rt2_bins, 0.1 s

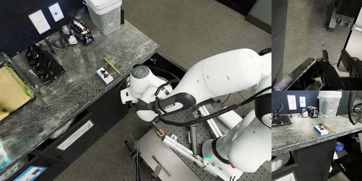R 417 191 433, -7 4 -100, -95 -30 5, 30. Camera 173 422 1334, 35 -29 -89, -64 -77 0

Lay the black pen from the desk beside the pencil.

0 118 131 125 130 129 142 167
